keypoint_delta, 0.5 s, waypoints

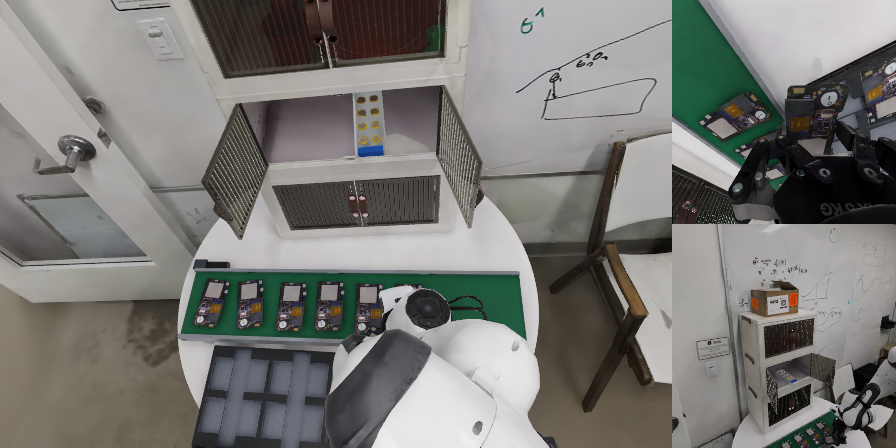R -45 1057 327, -22 97 13, -55 -1 -84, 68. Camera 1166, -13 84 53, 99 15 0

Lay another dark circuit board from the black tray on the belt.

R585507571551499469528501590
